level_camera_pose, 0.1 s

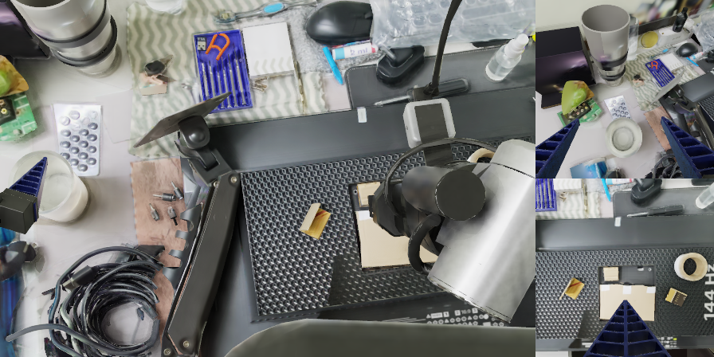R 166 749 164, -5 94 35, 99 1 14, 0. L -286 673 198, 25 61 75, 96 -3 -29, 103. Camera 896, 0 97 24, 100 0 0
R541687291495594535599501514000 L428668299525561575596497471103

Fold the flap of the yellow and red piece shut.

R541688290495594533599500514000
